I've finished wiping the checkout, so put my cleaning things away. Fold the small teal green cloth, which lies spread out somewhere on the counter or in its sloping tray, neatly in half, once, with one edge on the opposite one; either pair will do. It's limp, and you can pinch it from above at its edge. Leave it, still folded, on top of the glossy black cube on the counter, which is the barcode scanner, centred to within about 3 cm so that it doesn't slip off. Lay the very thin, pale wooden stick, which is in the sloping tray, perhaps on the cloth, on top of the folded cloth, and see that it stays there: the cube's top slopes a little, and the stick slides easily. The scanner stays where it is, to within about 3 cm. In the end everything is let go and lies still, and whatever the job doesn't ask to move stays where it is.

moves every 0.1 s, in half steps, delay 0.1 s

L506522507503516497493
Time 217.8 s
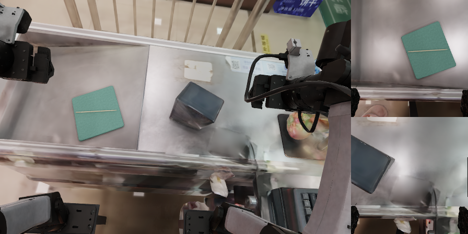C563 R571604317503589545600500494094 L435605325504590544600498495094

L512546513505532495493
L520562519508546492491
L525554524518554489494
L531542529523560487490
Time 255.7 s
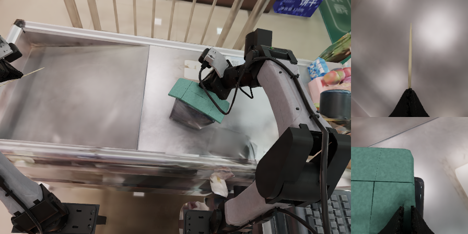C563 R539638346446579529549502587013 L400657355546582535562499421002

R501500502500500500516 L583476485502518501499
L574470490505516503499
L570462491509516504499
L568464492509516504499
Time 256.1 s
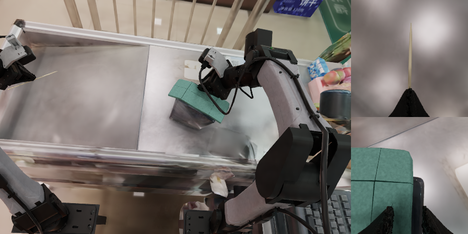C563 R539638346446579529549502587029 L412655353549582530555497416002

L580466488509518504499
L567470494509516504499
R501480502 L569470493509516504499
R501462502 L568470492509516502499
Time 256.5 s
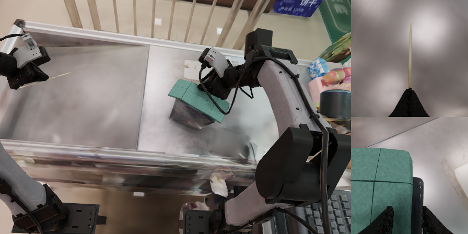C563 R539637347446579529549501587029 L423651351551582526547499412002

R500450500 L582468488509518502499
R500466494 L566472492509516502499
R509476487492510500500 L568470492509514502499
R520476484489520499500 L570470491508514500499
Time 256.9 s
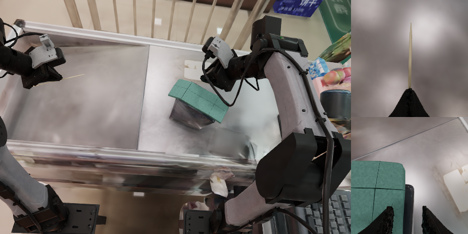C563 R540629348447578532549498587029 L434648349553582523538502408002

R529466486489528499500 L582470488506516500499
R524464489493524498500 L568472492506512500499
R530466488495526497500 L568472490506512500499
R536476482491528498500 L569472487506512498499
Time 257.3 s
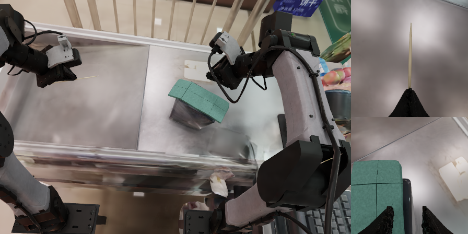C563 R543623347450579536558499581029 L446644348554582519529503404002

R547478481491532498500 L581470486506514498499
R539482485493528498500 L569474487506512498499
R539486483493528498500 L567474488506510500499
R540488481493528498500 L569474487506510500499
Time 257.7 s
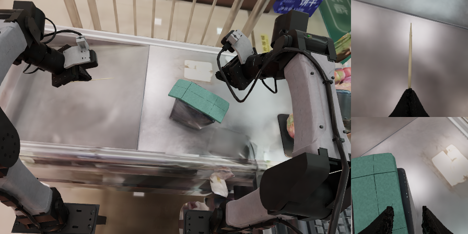C563 R549619345455580540568501573029 L457641346556581516521504402002

R550490478493532498500 L579470486506514500499
R540496481493526498500 L566474490506512500499
R539502477493526498500 L562472491508510500499
R543508474491528498500 L563468495509510502499
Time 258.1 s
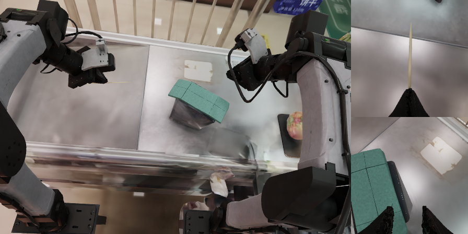C563 R556615343461580547577500564029 L469639343558581510512504401002

R554510471489532499500 L576460496511514501499
R543512476489528499500 L564462499513512501499
R543514474489528499500 L561462502513510501499
R542516472489528499500 L564466499511510501499
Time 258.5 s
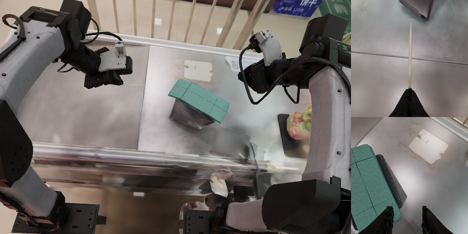C563 R563613340468580551585500553029 L481637340559581505503505400002

R554514469487532499500 L577462500513514503499
R543514474489526499500 L565470501511512503499
R543514476489526499500 L563480501509510504499
R545512475489528499500 L563488501505510505499
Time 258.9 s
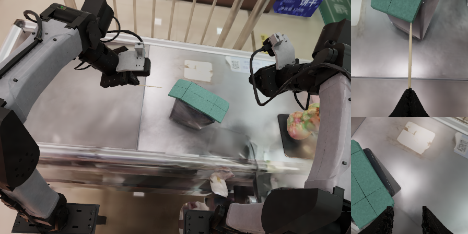C563 R570612336475581553591501541029 L493631338560580504493510401002

R554508471489532499500 L575490502505512505499
R543510476492528500500 L565498503504510505499
R541506476494528500500 L563506501502508506499
R545504475493528498500 L565510503502508506499
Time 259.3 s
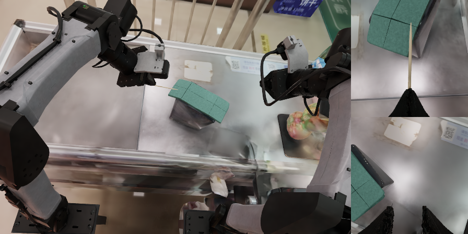C563 R577611333482582555596501529029 L504629337561580501485512402002

R554504471491532498500 L579508501504512505499
R544508478491526498500 L565508501502508506499
R525508487494518500500 L565510501504508505499
R511504495496510499500 L568510504504508505499
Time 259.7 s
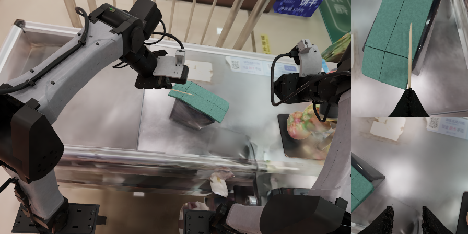C563 R584611330489583554598502517029 L515628335560580497477513404002

R507504496498506499500 L577512502504512505499
R507504496497506497500 L566514500502510506499
R508502498497506497500 L554522500502506506499
R508502498497504497500 L542524503502500508499
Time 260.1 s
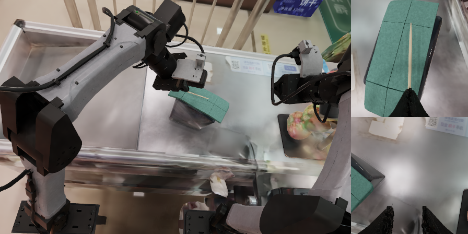C563 R584611330489584554599502516029 L527628333560580493469515406002

R506502498 L539526506502500506499
L539524506
L534522509
L530518512503498503499
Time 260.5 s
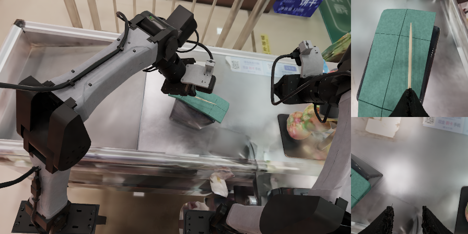C563 R585612329491584553599501515029 L531631331558581490467512406002

L529514515505498503499
L529514515507498502499
L527516513505498503499
L529518515505498503499
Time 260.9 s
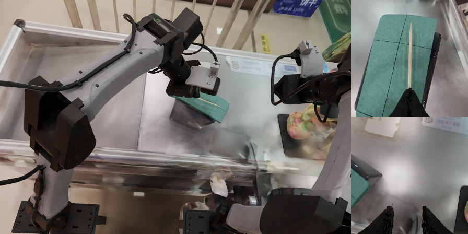C563 R585611329491584553599501514029 L534632330558581490466512407002

L525516516507498502499
L519514516505496503499
L515512517507496502499
L514510519506496500499
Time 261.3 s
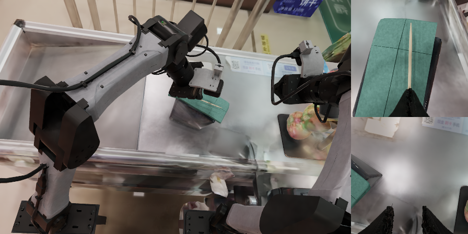C563 R585611329491584553599501514029 L536632330557581490466512407002

L514510519506496500499
L514510519506498500499
L513510517506498500499
L510506512
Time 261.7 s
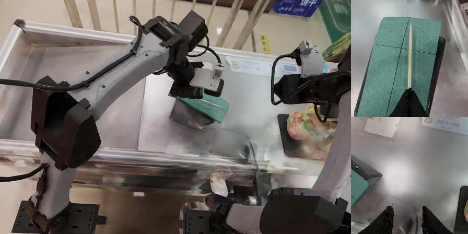C563 R585611329491584553599501514029 L537634332557582491467513407002

L504502507
L501498504
hold
hold
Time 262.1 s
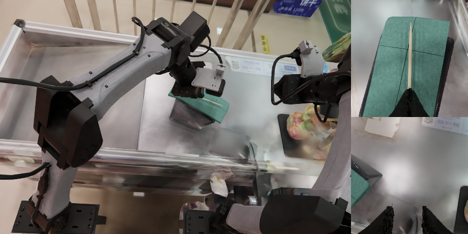C563 R585611329491584553599501514029 L537634333557582493467515407002

hold
L497506497
L497510497
L496516495
L493520491
L493518489
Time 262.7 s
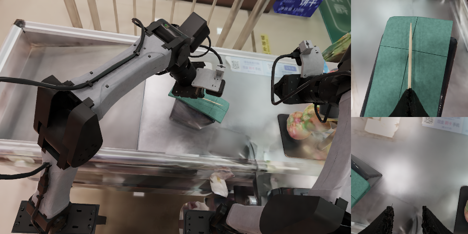C563 R585611329491584553599501514029 L538636333557582493467515407002

L493508491
L496500493
L494494493
L493494491
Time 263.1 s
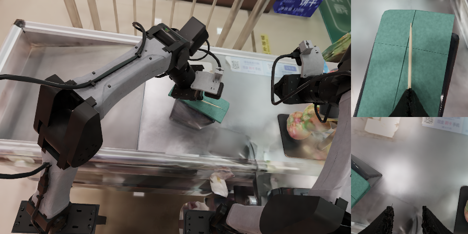C563 R585611329491584553599501514029 L538638333557582493467515407002

L493496491
L493496491
L493492491
L493490491
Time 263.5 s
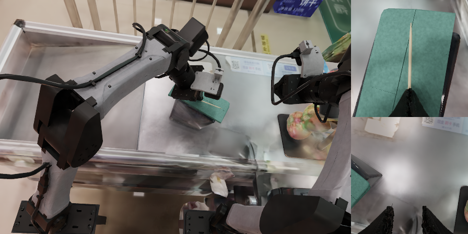C563 R585611329491584553599501514029 L538638333557582493467515407002

L493490491
L494492493
L496492495
L497492497
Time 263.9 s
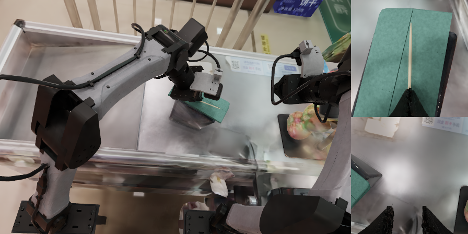C563 R585611329491584553599501514029 L537638332557582493467515407002

L499494496
L499496498
hold
hold
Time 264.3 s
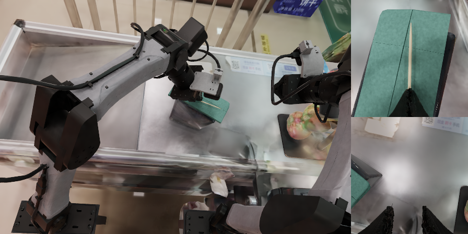C563 R585611329491584553599501514029 L537637332557582493467514407002

hold
L500498500500500500514
L502496501500500500514
L502496501499500498510
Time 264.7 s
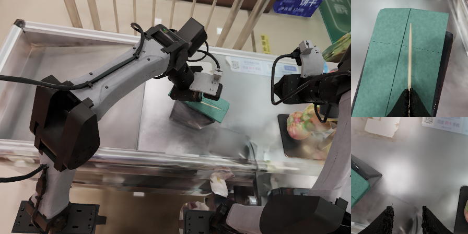C563 R585611329491584553599501514029 L537637332557582492467514407014

L503496503
L503496503
L503496503
L502468501
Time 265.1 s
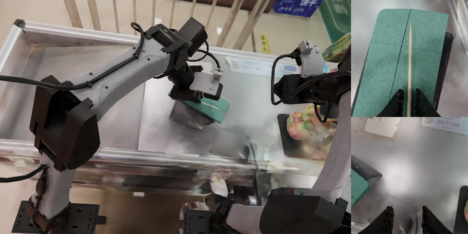C563 R585611329491584553599501514029 L537637332557582492467514407014

L500440500
L477416500498484501500
L451420497490468503500
L419460491484460509500
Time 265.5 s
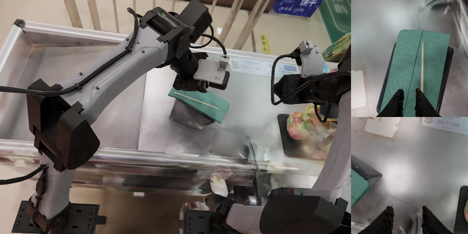C563 R585611329491584553599501514029 L537623332560580497472518406014

L403470494486458508500
L394486500489458505500
L397500503489458507500
L404510504491460505500
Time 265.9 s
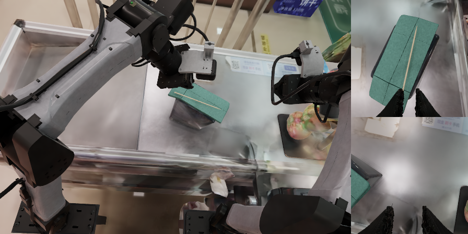C563 R585611329491584553599501514029 L521616329559581504491512401014

L407508509493462504500
L433510512497472503500
L434504516499472502500
L428508511497470503500
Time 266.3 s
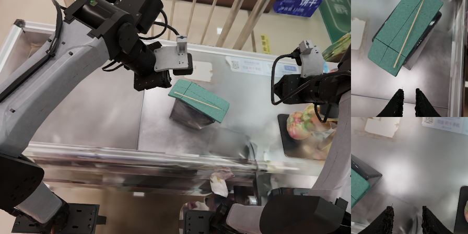C563 R585611329491584553599501514029 L510614328557581511506509401014

L411510510495466504500
L430508511499472502500
L431506505497472503500
L426510502495472504500
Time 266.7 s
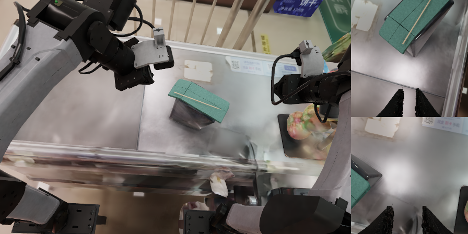C563 R585611329491584553599501514029 L499612328556581518520508402014

L412512504493468504500
L426514502493472504500
L437516499491478505500
L448520498491480505500
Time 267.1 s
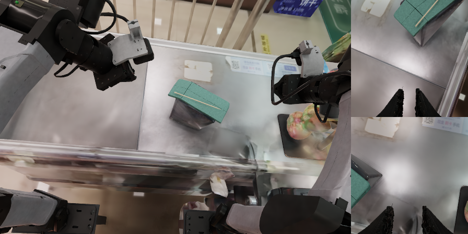C563 R585611329491584553599501514029 L488609328553581525533507406014

L446522500491480505500
L452522499491484505500
L458518499493486504500
L466520499493488504500
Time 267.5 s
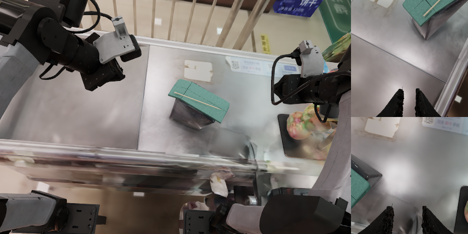C563 R585611329491584553599501514029 L481609328551581528541506409014

L470520498493490504500
L470522498493490504500
L469522500493490504500
L469522500493490504500
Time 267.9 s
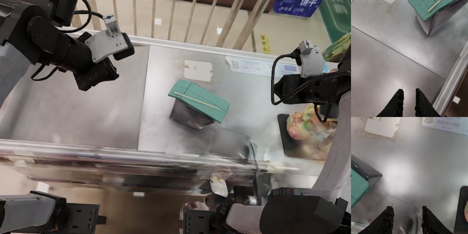C563 R585611329491584553599501514029 L478608328550582529544505411014

L477522500493492504500
L483522498495494504500
L487522499495496504500
L488522501495496504500
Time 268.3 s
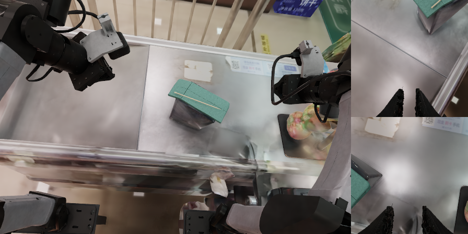C563 R585611329491584553599501514029 L477608328549582530546505411014

L488522503495496504500
L488522503495496504500
L488518503497496503500
L493512504
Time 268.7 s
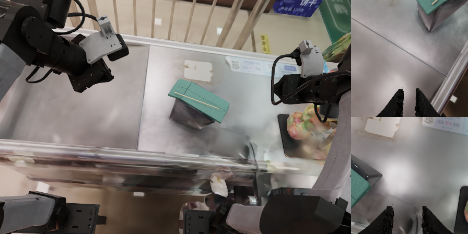C563 R585611329491584553599501514029 L475610327548583529547503412014

L497506505
L499500504
L502498506
L502498506
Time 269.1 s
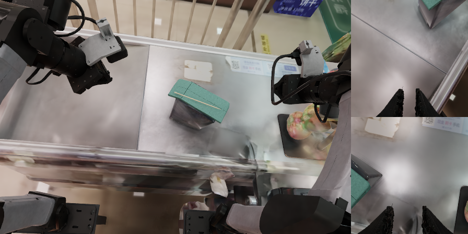C563 R585611329491584553599501514029 L475611327547584528548503412014

L502498506
L501498504
L501498504
hold
hold
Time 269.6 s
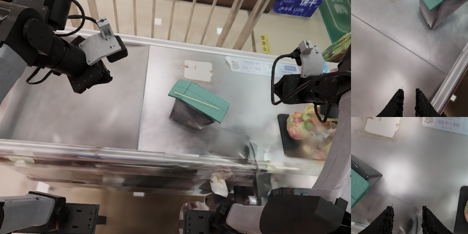C563 R585611329491584553599501514029 L475611328547583529548503412014

hold
hold
hold
hold
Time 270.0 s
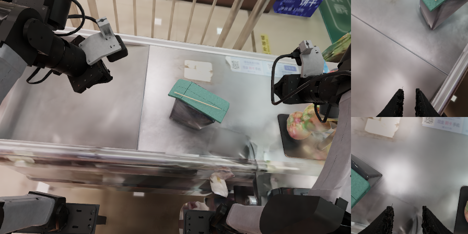C563 R585611329491584553599501514029 L475611328547583529548504412014

hold
hold
hold
hold
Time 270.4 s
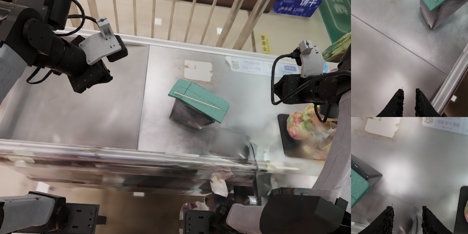C563 R585611329491584553599501514029 L475611328547583529548504412014

hold
hold
hold
hold
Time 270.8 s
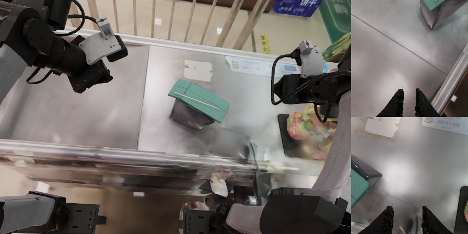C563 R585611329491584553599501514029 L475611328547583529548504412014

done
